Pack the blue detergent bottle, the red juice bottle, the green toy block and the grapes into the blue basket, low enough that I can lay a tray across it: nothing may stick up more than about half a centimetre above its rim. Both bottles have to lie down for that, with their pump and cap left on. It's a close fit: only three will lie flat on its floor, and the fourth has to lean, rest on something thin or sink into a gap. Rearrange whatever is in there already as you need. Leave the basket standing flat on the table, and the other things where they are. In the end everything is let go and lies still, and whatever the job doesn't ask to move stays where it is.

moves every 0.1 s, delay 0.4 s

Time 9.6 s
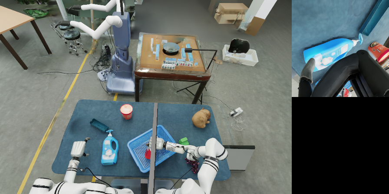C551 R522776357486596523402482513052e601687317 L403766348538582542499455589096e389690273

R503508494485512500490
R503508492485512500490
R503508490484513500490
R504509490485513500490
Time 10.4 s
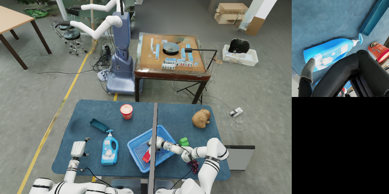C551 R523782353486598486415496552052e602685316 L403766348538582542499455589096e389690273

R505511488484512500490
R505511489485511500490
R506511491486511499490
R504513492488509500490
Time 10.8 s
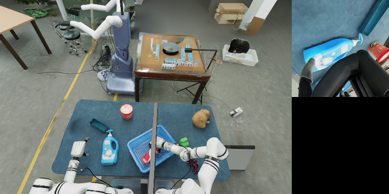C551 R525786349480593468425507566052e601685317 L403766348538582542499455589096e389690273

R502513493491507500490
R502512494493505500490
R501510497496503500490
R501509498
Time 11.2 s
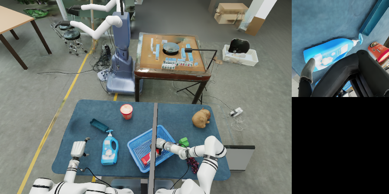C551 R527790345473585454437521575052e598684319 L403766348538582542499455589096e389690273

R500508497
R501509498498500500490
R501509498
R500506498
